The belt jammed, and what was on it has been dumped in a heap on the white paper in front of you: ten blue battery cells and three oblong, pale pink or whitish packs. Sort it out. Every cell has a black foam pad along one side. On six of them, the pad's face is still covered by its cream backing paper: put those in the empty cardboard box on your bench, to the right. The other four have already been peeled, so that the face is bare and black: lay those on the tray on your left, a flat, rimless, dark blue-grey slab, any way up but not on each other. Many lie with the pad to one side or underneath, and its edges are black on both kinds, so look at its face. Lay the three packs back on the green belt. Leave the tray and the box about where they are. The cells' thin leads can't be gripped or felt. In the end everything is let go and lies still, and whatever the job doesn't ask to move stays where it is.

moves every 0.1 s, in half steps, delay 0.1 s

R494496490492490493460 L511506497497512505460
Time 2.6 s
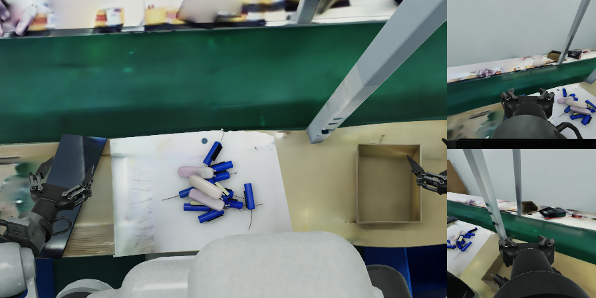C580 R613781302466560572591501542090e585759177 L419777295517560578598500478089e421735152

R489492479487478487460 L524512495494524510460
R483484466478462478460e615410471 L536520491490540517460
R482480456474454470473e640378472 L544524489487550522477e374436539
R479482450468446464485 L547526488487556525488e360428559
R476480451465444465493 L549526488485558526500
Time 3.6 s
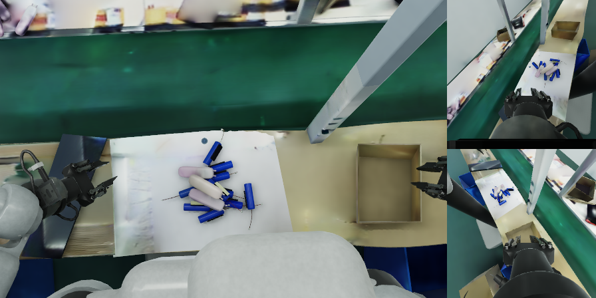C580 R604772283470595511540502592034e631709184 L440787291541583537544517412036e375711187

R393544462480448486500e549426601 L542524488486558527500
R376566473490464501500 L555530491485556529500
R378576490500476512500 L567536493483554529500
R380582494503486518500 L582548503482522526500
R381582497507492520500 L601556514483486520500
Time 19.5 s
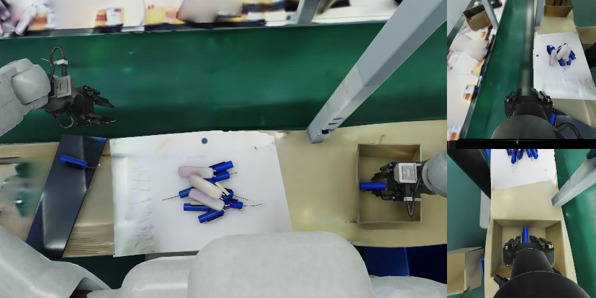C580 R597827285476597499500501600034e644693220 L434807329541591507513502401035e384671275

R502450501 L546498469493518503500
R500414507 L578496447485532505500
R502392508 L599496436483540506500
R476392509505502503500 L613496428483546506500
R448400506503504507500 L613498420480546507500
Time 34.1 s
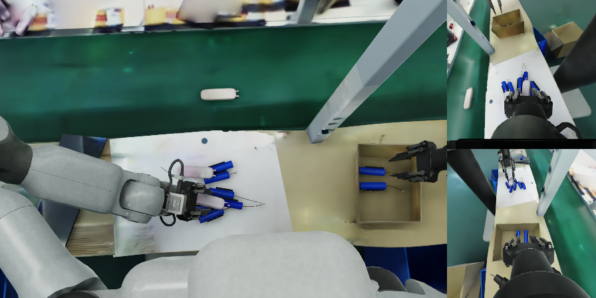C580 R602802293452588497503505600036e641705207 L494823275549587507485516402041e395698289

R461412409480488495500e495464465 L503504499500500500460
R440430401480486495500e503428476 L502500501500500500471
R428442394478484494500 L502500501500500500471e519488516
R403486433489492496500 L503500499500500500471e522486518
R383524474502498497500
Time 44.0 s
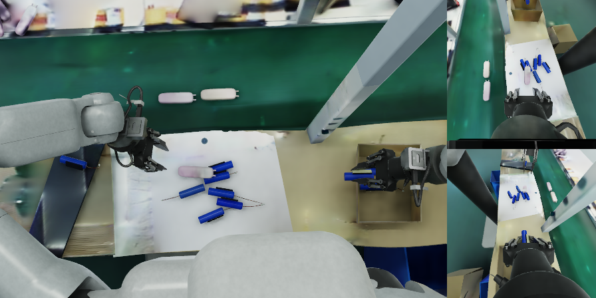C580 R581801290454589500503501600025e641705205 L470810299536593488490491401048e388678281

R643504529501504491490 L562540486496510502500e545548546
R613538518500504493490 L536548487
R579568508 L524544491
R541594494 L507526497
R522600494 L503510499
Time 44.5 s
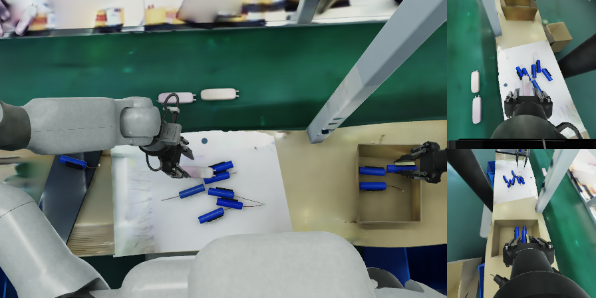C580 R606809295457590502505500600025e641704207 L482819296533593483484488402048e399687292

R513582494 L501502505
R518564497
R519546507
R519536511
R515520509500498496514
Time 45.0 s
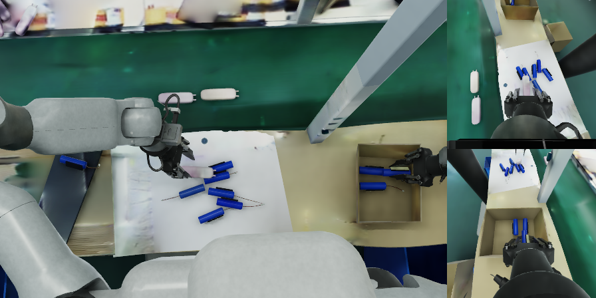C580 R608825295456590502505500600025e644698221 L482820296533593483484488402048e399687292

R515512498499498495513
R510506494498500496511
R505502499
R504502500
R504502500
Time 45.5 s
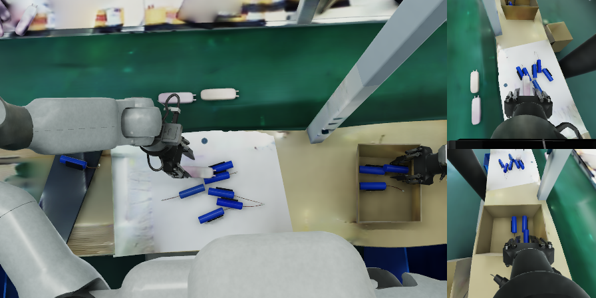C580 R610827296458591501504501600036e644696225 L482820296534593483484488402048e399688292

R504502500
hold
hold
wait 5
R503472499 L504512493
R507444500 L509524489
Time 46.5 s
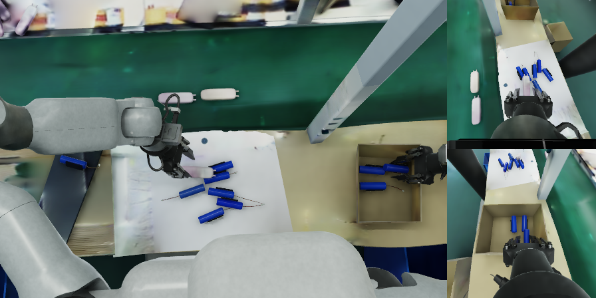C580 R611827295459591500504502600036e644697224 L482820296534593483484488402048e399688292

R504402512505502503500 L509528489
R507376511505502503500 L508524495
R488366504506500506500 L507522500
R467370492505494508500 L510522499
R435386475502488513500 L506512501500498500460
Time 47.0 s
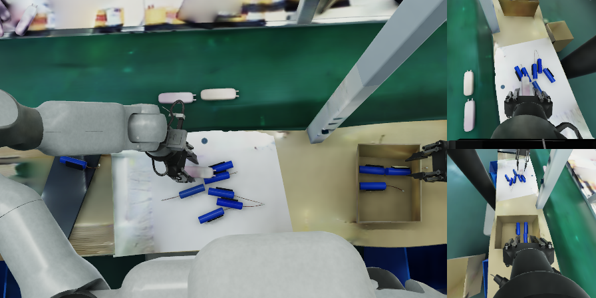C580 R611802293457590498503503600036e641705207 L484826294533593483484487402048e402692294

R416398466498486515500e497484475 L502504501500498500460
R408404459496484514500e500464484 L501500503500500500463
R410410451495482513500 L499500502500500500472
R400424452496482511500 L499500502500500500472
R393438453497484510500 L499500502500500500472
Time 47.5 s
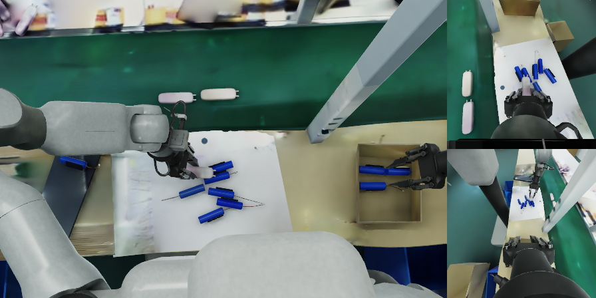C580 R589777285446584490491505599036e640701201 L485827294534593483485487402029e402693294

R384490464499494502500 L496472502
R386538476503504495500 L492444505
R401582483503510490500e508470526 L489418526
R416606492504514486500e514468550 L489408542
R430614489500512484500 L493426551
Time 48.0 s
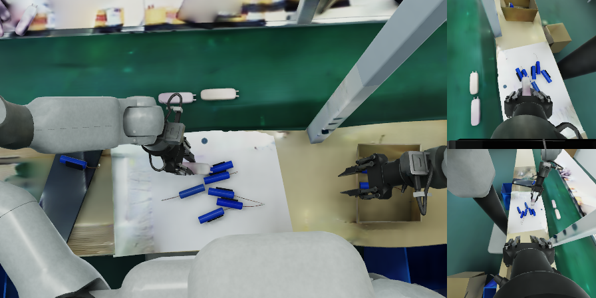C580 R564783282448585496496502600036e641696204 L483816297533593482485486402029e400686292

R432606490501510487500 L495450544
R447580492501508491500 L496478523
R457556486499504495500 L499490513
R477526491
R487508490
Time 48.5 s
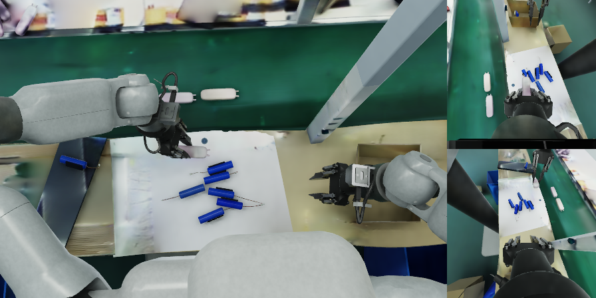C580 R553803282457590503507500600036e644693221 L482808304533593483485487402029e398679291

R495500497
R497498498
R497498498
R497498498
hold
hold
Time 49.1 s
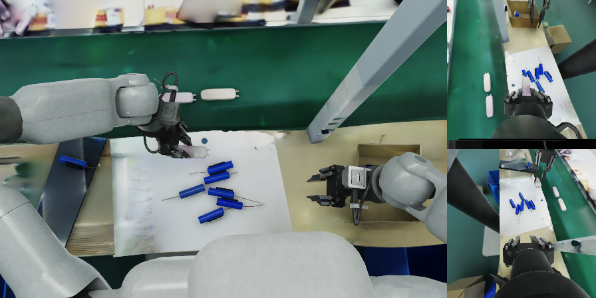C580 R552804281456590502506501600036e644693223 L482807304534593483485487402029e398679290

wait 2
L481502517501498503490
L461506535504496505490
L432510567507492509490
L418512579508490510490
R474506496499492502508 L407512594512488512490
R448512490500486504508 L401514592511488513490
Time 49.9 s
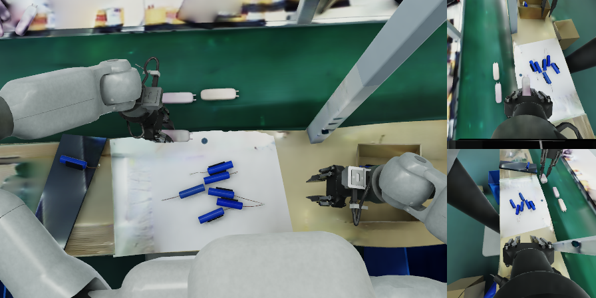C580 R551804281456590502506501600037e644693225 L469809316529595488490491401029e396678289

R410522479498476508506 L400514597511490513490
R387530470496470511500 L399514598509490512490
R372534465496464511500 L401518592509488512490
R370538464496464511500 L403526584511488513490e498526503
R367536465497462512500 L441558551507492511490e506546513
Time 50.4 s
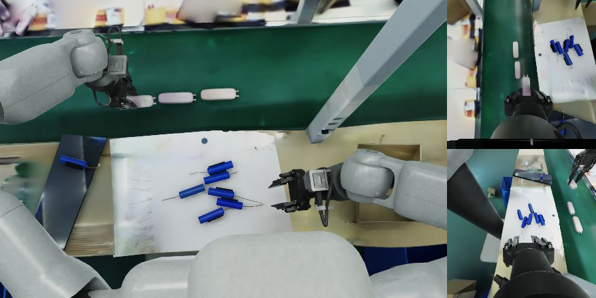C580 R527810277449586491485502599044e638696254 L445812339520598499500499400029e396679289

R371536467497464512500 L477584526503494507490
R392538470498472508500 L499586506
R413544474499482506500 L500568507503498502490
R440546480498490503500 L501550510
R459546483 L504542505
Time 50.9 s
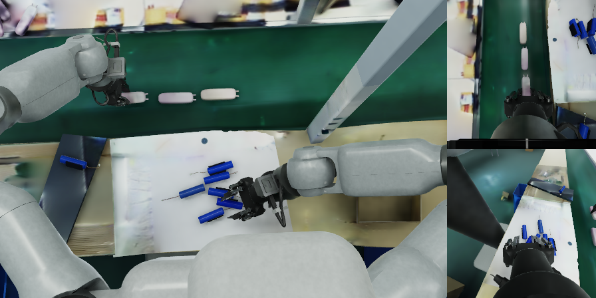C580 R501819271446581478464501593044e621707282 L440829344516599502504502400029e399690292

R477528491 L503524507500500500514
R491510495 L502510504500500500513
L501502503500500500511
R500502504
R500502504
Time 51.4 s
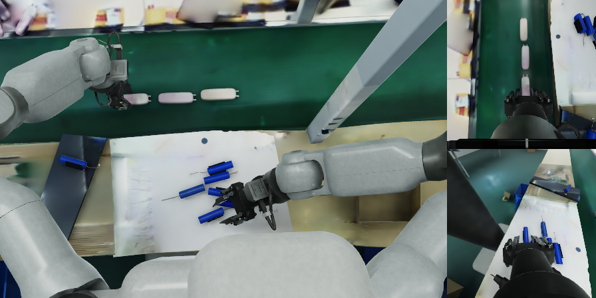C580 R497824269446581477462502593044e616712286 L440833345516599502504502400040e401694293

R500502504
R498500503
hold
hold
hold
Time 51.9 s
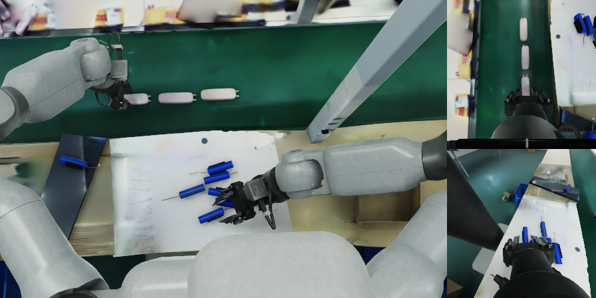C580 R497824269446581477462501593044e615712286 L440833345516599502504502400040e400693293

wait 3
R493512496 L499474502
R486524492503502499500 L497448501
R484526488 L492410502
R485522486 L490392497
R487520495 L490402459502498492494
R487520495 L489422421502496485494
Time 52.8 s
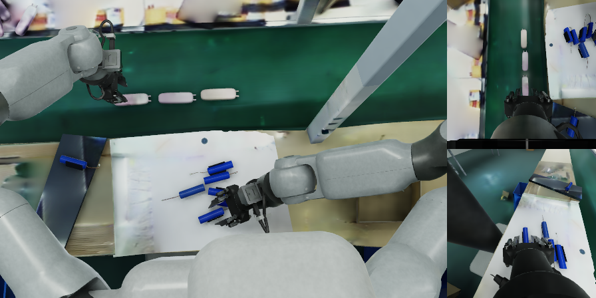C580 R494829268446582478464501593044e613716288 L439815344517599503504502400040e394683287

R490512497500498500460 L483464380501494479495
R497504498500498500460 L491484374501494475500e403506374
R500500500500500500467 L492498369498494476500
R501500498500500500478 L495496383502494478500
R501500498500500500478 L499494416503496483500
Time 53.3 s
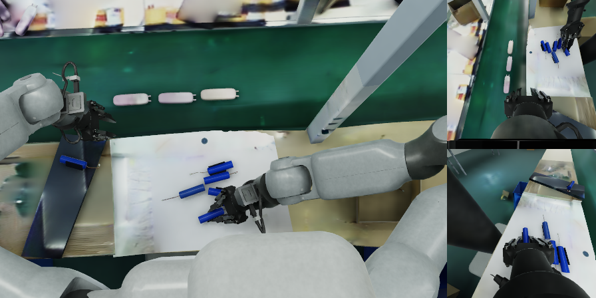C580 R493831268446582478463501593023e611718289 L435808317535594505511502401034e373680261

R501500498500500500478 L500496437501496487500
R504480500 L502494473501498494500
R508462502 L500498488
R516434505
R525420505
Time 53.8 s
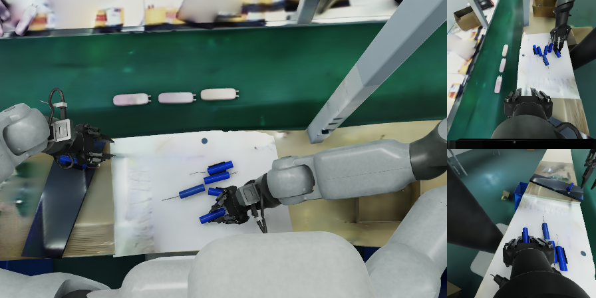C580 R494826267447582478463501593023e613715287 L435807307541591507513502401034e367682247

R537422504
R546430504
R543450502
R531464502
R516482500e514476488
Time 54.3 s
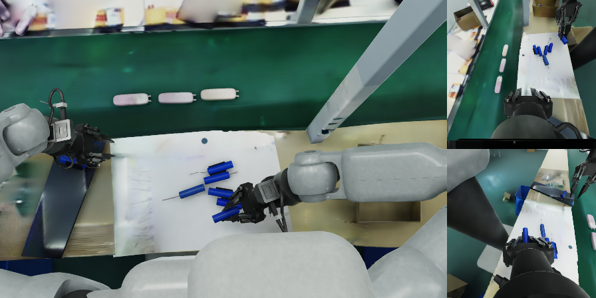C580 R503811267447582478463501593023e624704280 L435807307541591507513502401034e367682247

R506492501e503486499
hold
R497496498
R498496496
R498496496
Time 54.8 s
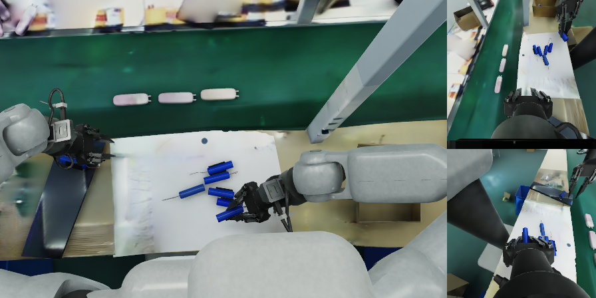C580 R504809267447582478463501593023e626701278 L435807307541591507513502401034e367682247

hold
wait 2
R527498502500502500490
R554494504499506497490
R596492511500514493490
R617488514501518494490
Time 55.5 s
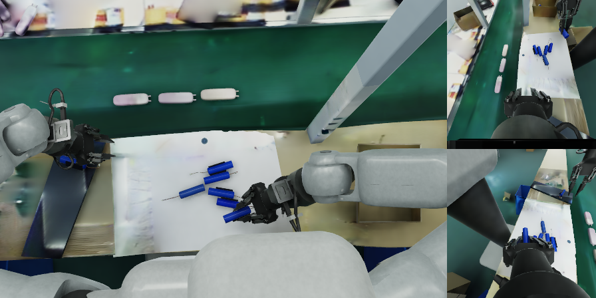C580 R511808267447582479465501594023e630699270 L435807307541591507513502401034e367682247

R633488519502522492490
R638486519502522492490
R637484521502522492490
R638486522502524492490
R639488525502526492490 L528502496499494502500
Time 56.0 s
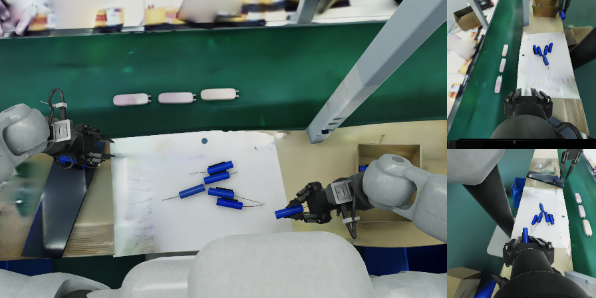C580 R543805268450586486477503597023e643693230 L435807307541591507513502401034e367682248

R643488525502526492490 L555504493498490503500
R643488522503524490490 L601506483497488505500
R647488520503524490490 L623508480496482507500
R647490515502522492490 L643508471496482507500
R651494513501522491490e471512424 L643508471496480507500
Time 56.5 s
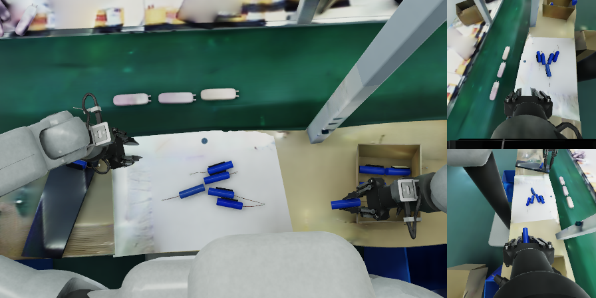C580 R576801272454589495493502600023e639695198 L453809305534593511528502404034e373684260

R622524503501520491490e481510454 L644508469496482507500
R594554498504516493490 L643508471496482507500e593540621
R549584488499508497490 L642508473496480507500e613538623
R523602488497504498490 L637508477497482510500
R502588492 L612522483496486507500
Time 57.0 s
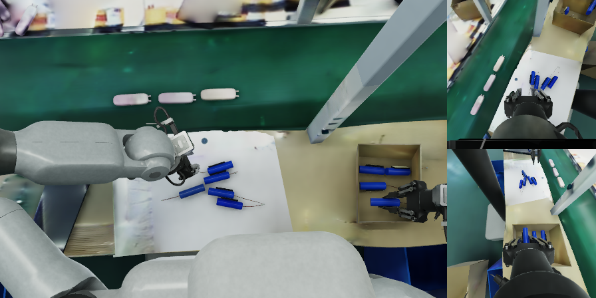C580 R598812273458591503505500600023e637696191 L488811299523596514547502412034e393693287

R502570497 L590534493498490503500
R499552506 L549548504499492502500e582506546
R498544511 L526552506e569488537
R498524508498500499514 L498534511
R502510501498500499513 L497512505
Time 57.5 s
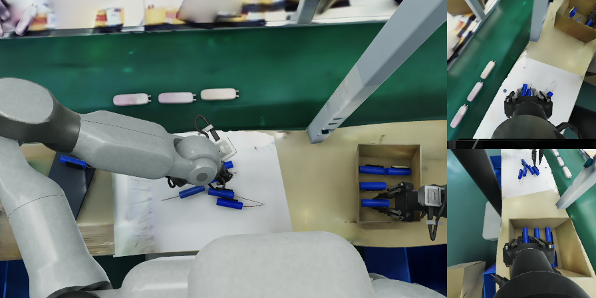C580 R597826274458591501505501600023e641696203 L503820298520597514552501415034e413700300

R503502502500500500511
R504502500
R504502500
R504502500
R504502500
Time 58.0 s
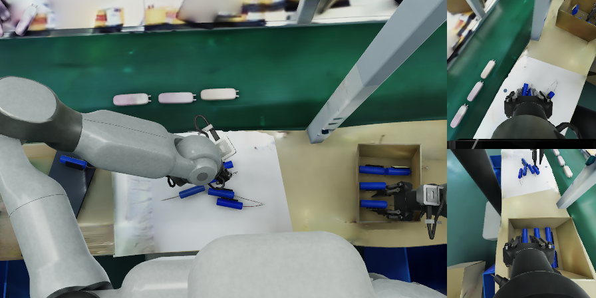C580 R597827274458591501505501600034e642696205 L503821298520597514552502415034e414700301

hold
hold
Le519476511
Le519476511
L497500505
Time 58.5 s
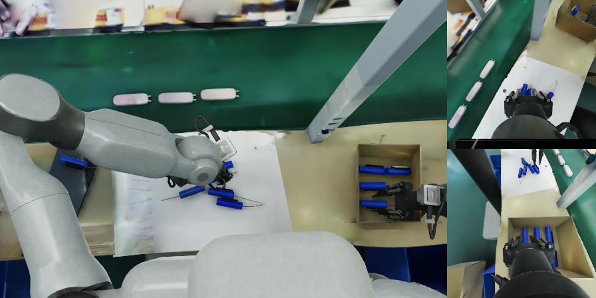C580 R597827274458591501505501600034e642696205 L504821298520597514553501415034e416698301

hold
hold
hold
hold
hold
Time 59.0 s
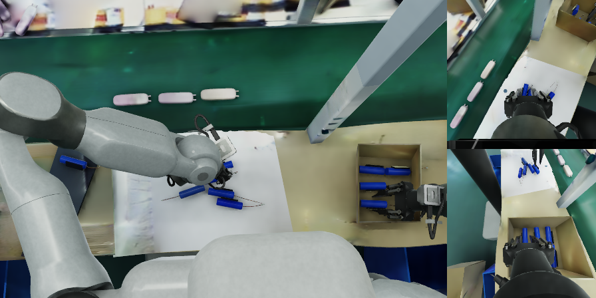C580 R597827274458591501505501600034e641696205 L503821299520597514552502415034e417697302

hold
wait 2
R503472499 L503512499
R505446499 L504526500500502500500
R511410502 L504530500e537494515
R514388499 L503528502e542488516
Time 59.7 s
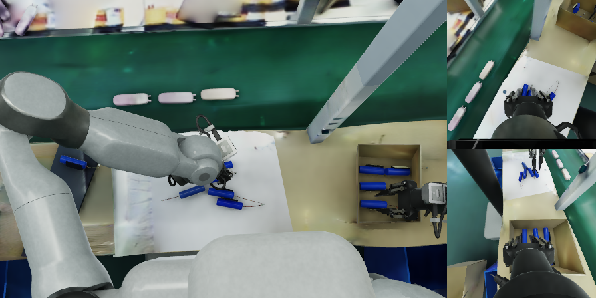C580 R598820274458591500504502600034e640696201 L504824299520597514552501415034e419698302

R486380503495490492500 L503522507
R460384501488476486500 L503524507
R418408505482456483500 L504514500500500500466
R398434507477446479500 L500506500500500500466
R377460503480452483500 L500502500500500500478e511492504
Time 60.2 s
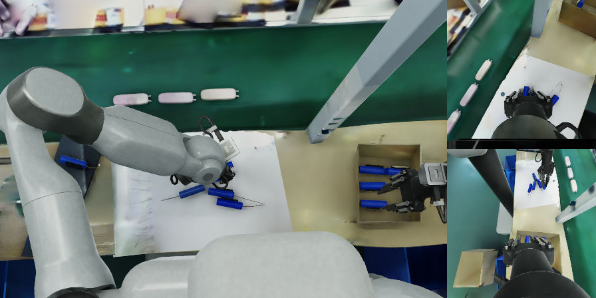C580 R589795273469593482487514598034e640695202 L505829300520597514552502415021e424698305

R367474504487462487500 L499502497500500500482e511492504
R375512498502496504500 L498502499500502500482
R389542499519526516500 L498502499499502502482
R423556480518542520500 L495472497
R440554476517544522500 L493442496
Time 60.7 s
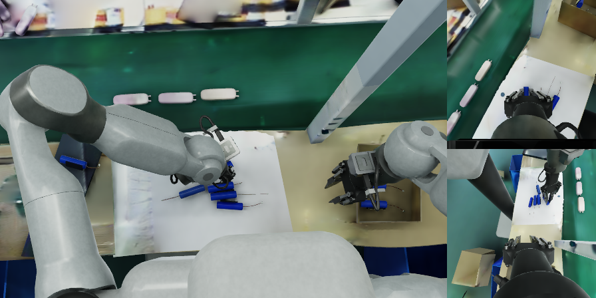C580 R560796277469594484484511598034e644693227 L505828299519597513551502414019e425695305

R460542476513536517500 L478412498
R471530474507524511500 L460400497
R484514484501512505500 L456420495
R495506485 L466442494
R499500495 L481472493e490458489
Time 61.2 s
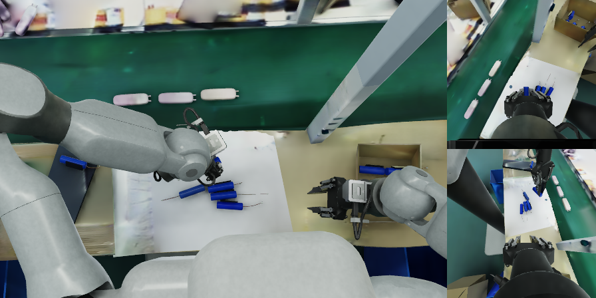C580 R552804275457590501505501600034e644692216 L497810299519597514552502414019e415681301

R500500496 L494490499e507474500
hold
hold
L504498498
L504498498
hold
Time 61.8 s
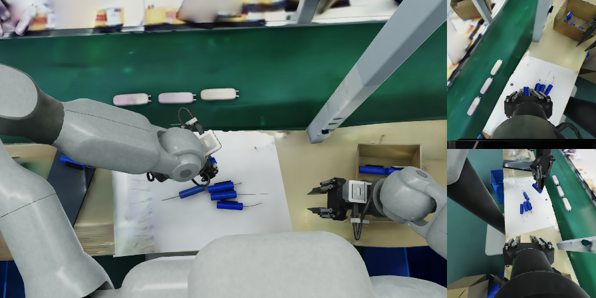C580 R552804274457590501506501600034e644692216 L495808299519597514551502414019e413676299

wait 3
L474500496501506498490
L448498494501512498490
L407500489499518502490
L387500486499524502490e445442451
L370500483501526503490e444436441
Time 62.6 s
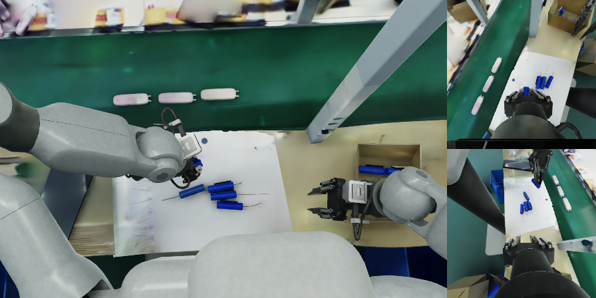C580 R552804274457590501506502600034e644692216 L484807297522597511541501409019e405671293

L365498485501528503490
L364500482499528502490
L365500485501526503490
R475510499502500501495 L363500488501526503490
R450518498501502503495 L363500488499526502490e450474428
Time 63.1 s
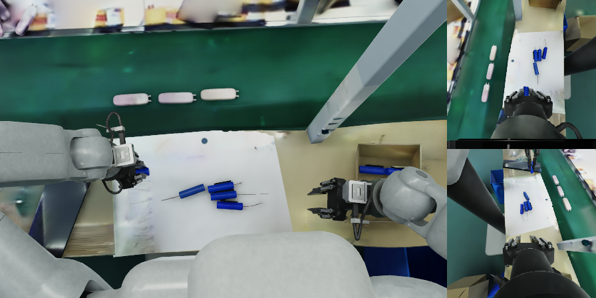C580 R552804275457590502506501600034e643693219 L452806292525597505514502401019e392658277

R411528489500500504500 L354502495501526503490e451484426
R391536488500498504500 L351504500502526501490
R378540478497494505500 L356502496502526501490
R376544477497494505500 L359500490502526504490
R399550482498494503500 L396522482501526503490e476516474
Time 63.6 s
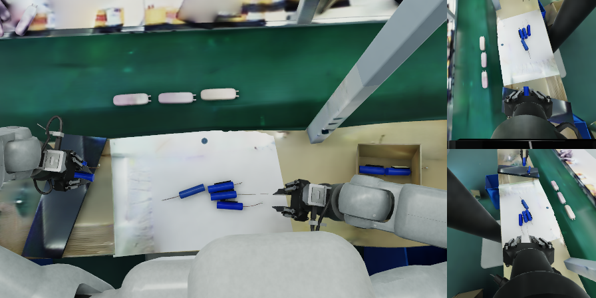C580 R529811275454589505511500599030e640696249 L418806288526597498487502401019e384654264

R420554485498494503500 L427546482501524503490e475540495
R449552493 L471558485500516500490
R464548495e453530567 L499558495500510500490
R481530496e467508548 L506552501
R495514497 L500546504
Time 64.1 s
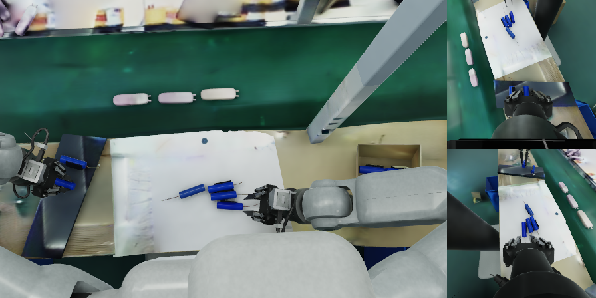C580 R515822273452588504509501600030e629706273 L407817285524597494471502404019e380661264

R500502504 L495526504502500501514
R500500507 L496510502502500501513e493510496
R500502504 L498502503502500501511
R501502503e489486519
Re489486519
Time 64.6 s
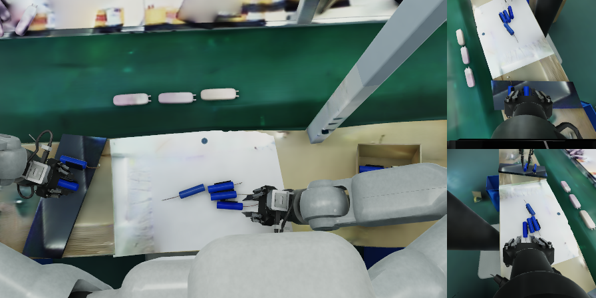C580 R514823273452588503509501600030e627706275 L407822285524597494470502405030e379666266

R502500504
hold
hold
hold
hold
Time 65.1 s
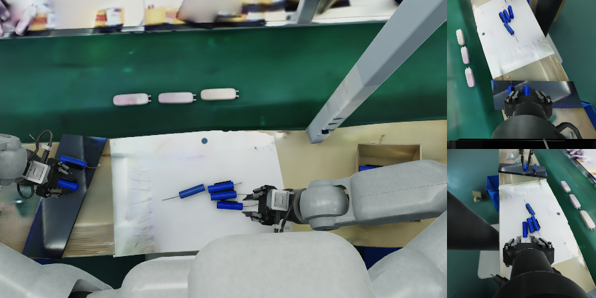C580 R514823273452588503508501600030e625705277 L407822285524597495470502405030e379666266

hold
hold
hold
R496514500 L497474501
R492526502 L492446502
R489528498 L509432528499492497500
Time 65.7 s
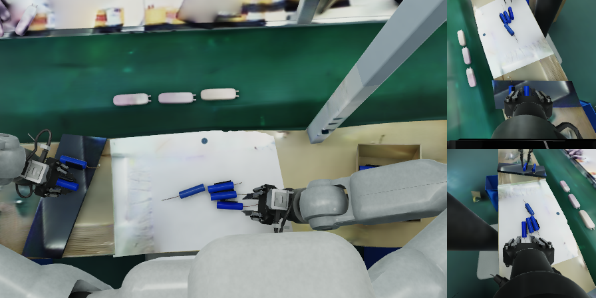C580 R514825274452588504509500600030e624705278 L407818286524597495470502405030e379664265

R488524497 L526430555497484493500
R485520498 L550456588500478488500e502498501
R485520498e475510527 L563484610503472488500e499528521
R489512498499500502470e479502523 L571500612501470487500
R498506496500500500470 L571500612498470487500
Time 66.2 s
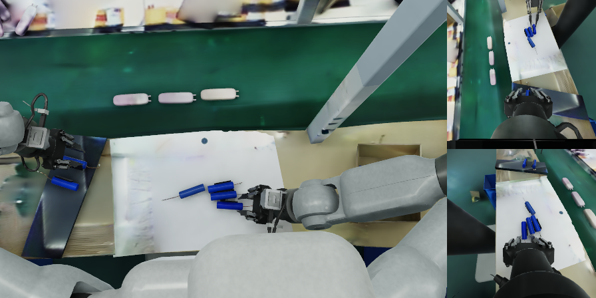C580 R511830274452588504509501600026e620709283 L418808304533594499489503401030e381661264

R502502501500500500478 L565500606498472487500
R501502498500500500478 L560500599499476490500e514538539
R501502498498500499478 L543502572500482493500e510532527
Re491494511 L534500555500486493500
R504482498e500480504 L513504524499492497500
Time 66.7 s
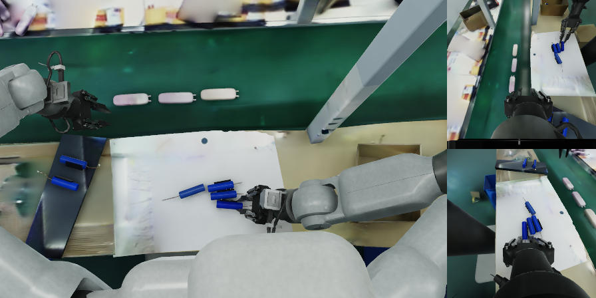C580 R511831274452587504510501600022e620708283 L433807327541591506511502401030e384668274

R508462498 L504502509
R514432497
R523418497
R535420500
R544430501
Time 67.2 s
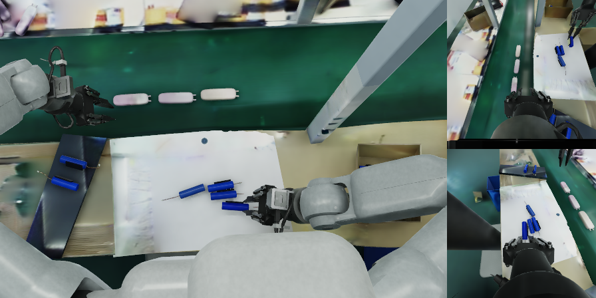C580 R515819273453588502508502600022e625699279 L434807329542591507513502401030e385670275

R538448502e540446440
R527460502e528456454
R512476503
R502488504
R497494501
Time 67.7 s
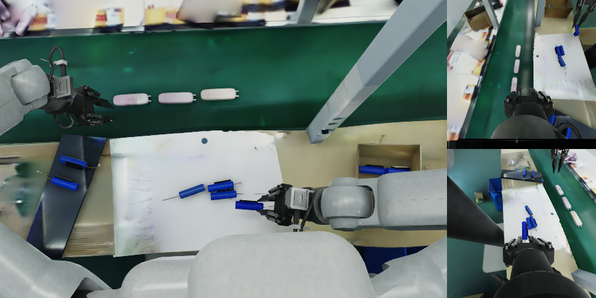C580 R522809273453588503509501600022e633690267 L434807329542591507513502401030e385670275

R497496498
R497496498
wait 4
R525496501501500498490
R553494501500500496490
R589492511501502491490
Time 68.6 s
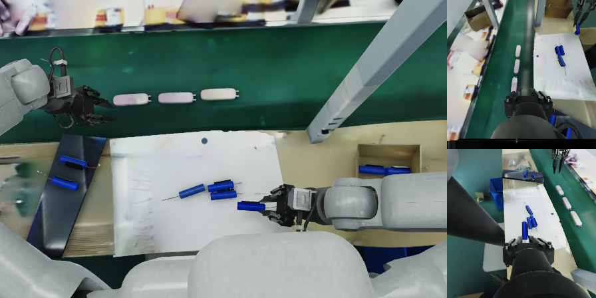C580 R525809272453588502508502600022e635690260 L434807329542591507513502401030e385670276

R611488517502502489490
R622482526503506490490
R619480534504510493490
R634480533503512490490e470576289 L519502483
R643488525503512488490 L538504467
